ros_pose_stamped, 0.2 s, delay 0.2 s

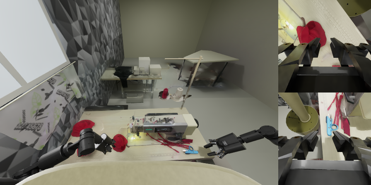R 395 -500 96, 3 57 -82, 100 -5 0, 39. L 423 211 69, 18 -16 -97, -72 65 -24, 26. Base. Camera 112 -1 844, 80 0 -61, 0 -100 0
right_pose: {position: {x: 0.3945, y: -0.4997, z: 0.0961}, orientation: {x: -0.692, y: -0.657, z: -0.217, w: 0.207}}
right_gripper: {position: 0.0386}
left_pose: {position: {x: 0.4233, y: 0.2106, z: 0.0693}, orientation: {x: -0.406, y: 0.906, z: -0.109, w: 0.053}}
left_gripper: {position: 0.0263}
base: {forward: 0.0000, left: 0.0000, turn_left: 0.000}

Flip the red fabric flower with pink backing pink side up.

right_pose: {position: {x: 0.3948, y: -0.4996, z: 0.0962}, orientation: {x: -0.692, y: -0.657, z: -0.218, w: 0.207}}
right_gripper: {position: 0.0382}
left_pose: {position: {x: 0.4225, y: 0.2042, z: 0.0626}, orientation: {x: -0.408, y: 0.905, z: -0.111, w: 0.050}}
left_gripper: {position: 0.0260}
base: {forward: -0.0001, left: 0.0001, turn_left: 0.000}
